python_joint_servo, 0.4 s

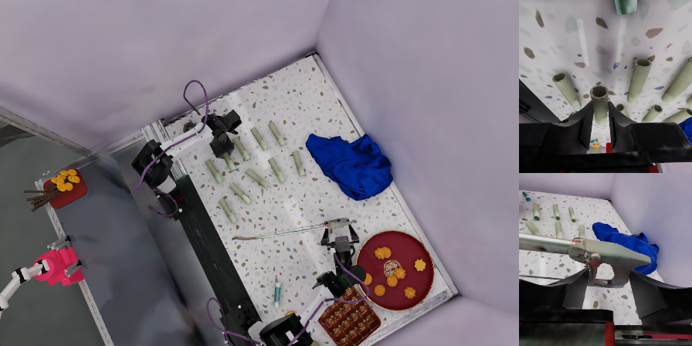R joints 2 107 61 33 -60 -26, 464 -145 173, 45 89 -11, 88 -41 25, 72. L joints 9 93 62 -60 0 -77, 265 311 62, -3 0 -100, 100 -7 -3, 25. Camera 219 -13 1434, 9 13 -99, 84 -54 0
right.servo_j([0.042, 1.863, 1.066, 0.576, -1.052, -0.450])
right.gripper.move(0.072)
left.servo_j([0.157, 1.630, 1.077, -1.043, -0.007, -1.345])
left.gripper.move(0.025)

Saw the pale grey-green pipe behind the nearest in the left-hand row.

right.gripper.move(0.030)
left.servo_j([-0.085, 1.654, 1.182, -1.046, 0.002, -1.547])
left.gripper.move(0.000)
